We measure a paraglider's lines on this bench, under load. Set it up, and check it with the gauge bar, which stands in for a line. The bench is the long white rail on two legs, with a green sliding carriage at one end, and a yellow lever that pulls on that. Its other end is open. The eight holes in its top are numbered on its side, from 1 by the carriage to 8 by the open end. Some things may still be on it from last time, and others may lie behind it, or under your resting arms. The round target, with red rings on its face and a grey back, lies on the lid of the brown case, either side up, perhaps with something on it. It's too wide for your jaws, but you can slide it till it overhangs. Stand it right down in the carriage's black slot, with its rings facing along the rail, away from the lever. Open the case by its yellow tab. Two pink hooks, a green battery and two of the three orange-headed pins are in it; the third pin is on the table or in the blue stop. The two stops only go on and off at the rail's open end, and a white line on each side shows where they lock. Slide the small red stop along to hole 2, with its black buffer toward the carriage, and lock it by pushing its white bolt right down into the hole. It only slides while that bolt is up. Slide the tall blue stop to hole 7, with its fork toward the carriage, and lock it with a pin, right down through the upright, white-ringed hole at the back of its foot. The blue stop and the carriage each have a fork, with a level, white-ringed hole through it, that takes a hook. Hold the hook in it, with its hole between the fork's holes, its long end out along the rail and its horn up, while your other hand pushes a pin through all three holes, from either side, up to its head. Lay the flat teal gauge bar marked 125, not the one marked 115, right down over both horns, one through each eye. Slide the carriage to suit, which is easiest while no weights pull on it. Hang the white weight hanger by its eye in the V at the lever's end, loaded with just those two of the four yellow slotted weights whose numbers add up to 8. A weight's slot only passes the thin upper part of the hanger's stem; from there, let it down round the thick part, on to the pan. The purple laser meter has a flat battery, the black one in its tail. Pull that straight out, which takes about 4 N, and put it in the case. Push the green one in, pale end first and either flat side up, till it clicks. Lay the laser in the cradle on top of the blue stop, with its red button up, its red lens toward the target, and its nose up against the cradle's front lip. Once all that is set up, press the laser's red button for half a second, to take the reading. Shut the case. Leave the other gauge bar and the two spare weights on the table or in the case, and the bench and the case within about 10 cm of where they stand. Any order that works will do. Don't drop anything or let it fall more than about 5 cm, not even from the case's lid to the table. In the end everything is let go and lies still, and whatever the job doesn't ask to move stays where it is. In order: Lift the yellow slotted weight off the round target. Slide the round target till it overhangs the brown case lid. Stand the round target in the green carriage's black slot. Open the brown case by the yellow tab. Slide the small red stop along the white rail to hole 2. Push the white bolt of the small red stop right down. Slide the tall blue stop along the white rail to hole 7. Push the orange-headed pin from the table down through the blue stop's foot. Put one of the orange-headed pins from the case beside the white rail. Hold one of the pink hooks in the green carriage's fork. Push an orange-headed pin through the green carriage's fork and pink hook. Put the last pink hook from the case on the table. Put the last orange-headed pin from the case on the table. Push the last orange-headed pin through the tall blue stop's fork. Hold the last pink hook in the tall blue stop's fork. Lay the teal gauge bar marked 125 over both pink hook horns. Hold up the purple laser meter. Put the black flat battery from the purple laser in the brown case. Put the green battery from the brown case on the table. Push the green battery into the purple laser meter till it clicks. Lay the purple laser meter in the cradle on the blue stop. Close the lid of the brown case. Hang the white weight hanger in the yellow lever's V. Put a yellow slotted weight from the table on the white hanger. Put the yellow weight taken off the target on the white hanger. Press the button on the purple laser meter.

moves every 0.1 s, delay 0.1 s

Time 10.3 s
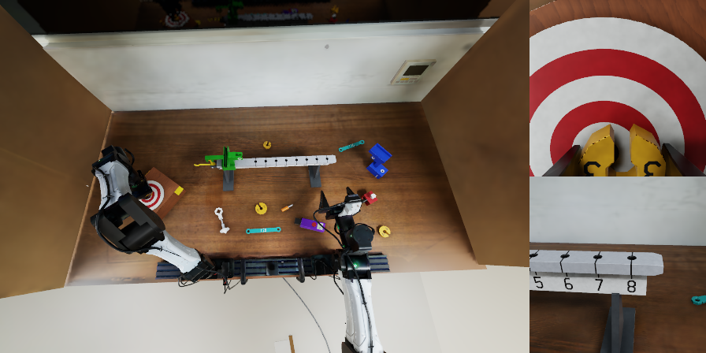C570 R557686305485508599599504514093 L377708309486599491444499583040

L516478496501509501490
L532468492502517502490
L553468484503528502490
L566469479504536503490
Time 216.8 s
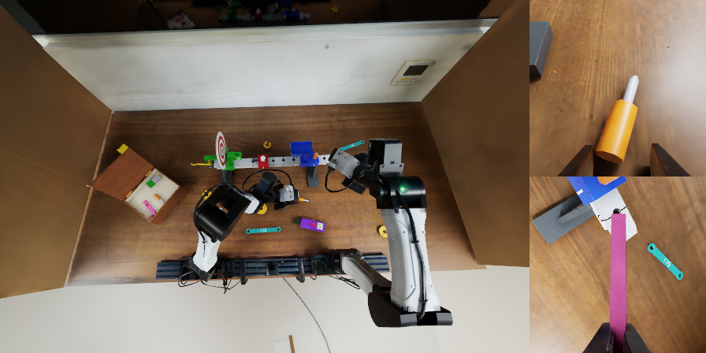C570 R562661314497585553547454576008 L529729306587549501501499400030

L496503502
L496503502
L496503502
L496503502
L496503502
L496503502501499501476
L496503502501499501476
L496503503501499501491
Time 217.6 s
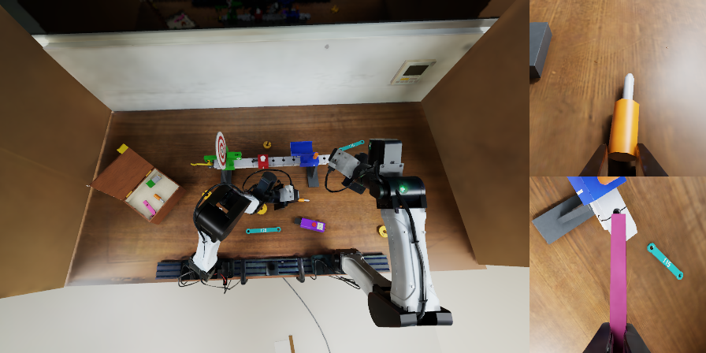C570 R562661314497585553547454576008 L530729306587549500501499400014

L496503503501499501494
L496503503501499501494
L496503502501499501494
L496503503
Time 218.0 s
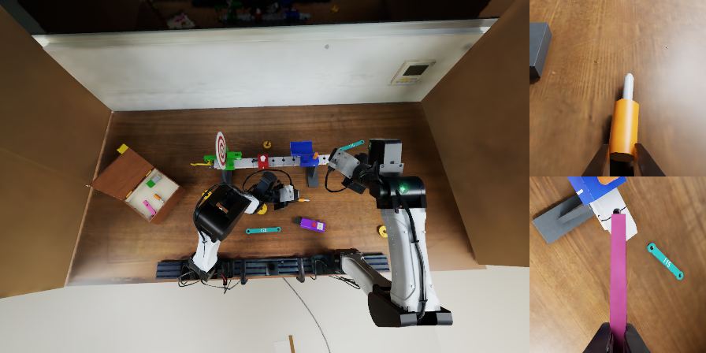C570 R562661314497585553547454576008 L530729306587549500501500400013

L496503502
L496503502
L496503502
L496503502
L496503502
L496503503
L496503503
R490497500499497502493 L496497502
R480493499499494505493 L495491502
R456484497498487512493 L486475503497492497490
R436473496498481519493 L477459504494485492490
R423470499497478524493 L466450504488478486490
R418473500494477525493 L464443505486474479490
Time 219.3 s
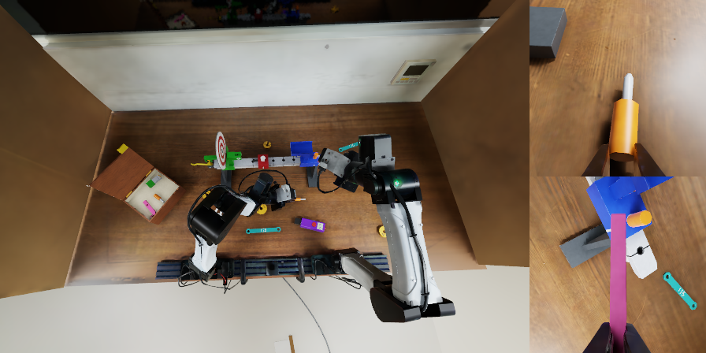C570 R547658314479586547538463585008 L523725307587548511515496401013

R417483506490477524493 L462445502482472476490
R418490510489477523493 L460453498478472476490
R424502518488479519493 L460455498477472476490
R429509524488480517493 L460454499478472475490
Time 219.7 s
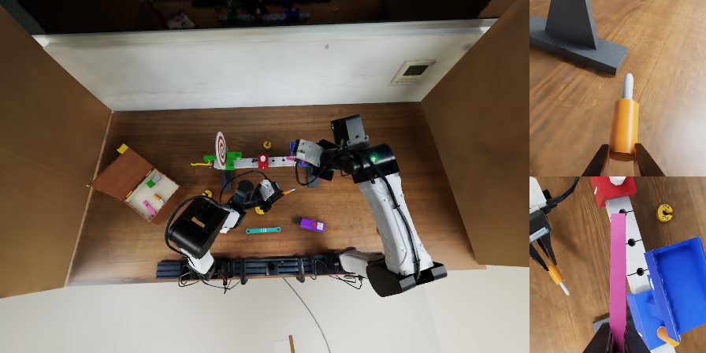C570 R523658319454584528523480595008 L510712309588533534543476413013

R436518528489482514493 L460452501479471474490
R440525528490483512493 L459453501480471474490
R443530524492484511493 L458453502482470474490
R444533522493484511493 L457455502482470474490
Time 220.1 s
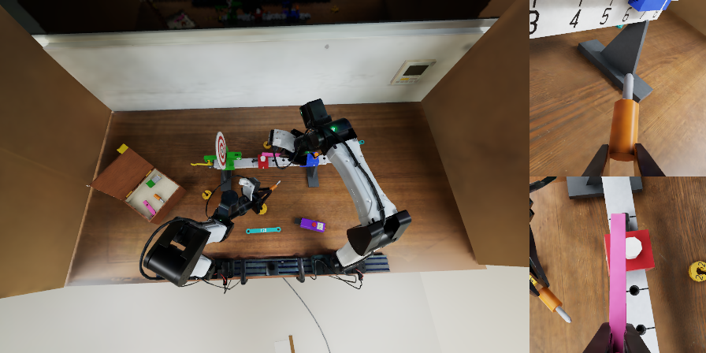C570 R507669330444582511511494599008 L499702310580526554559453434013

R455525513494487510493 L457458502483470474490
R464516508496489509493 L456457502485470474490
R477500502499492507493 L456457503486469474490
R483489500502494507493 L455456504487469474490
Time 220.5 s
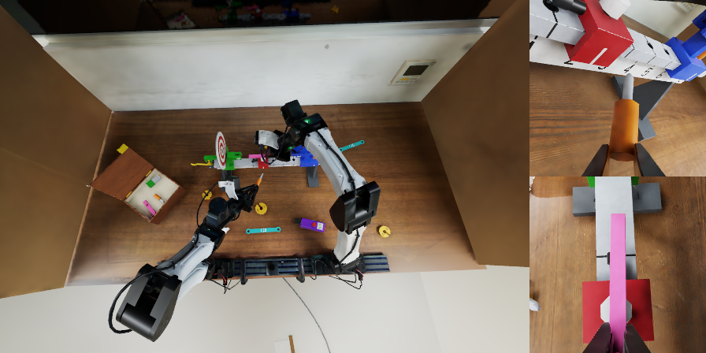C570 R496682336440580498501504600008 L486692310563525573565431468013

R488486499502496506493 L460457514490472476490
R489487498502497505493 L466451525495475477490
R490488498502497505493 L480459526500485483490
R490488498502497504493 L491470522503493488490
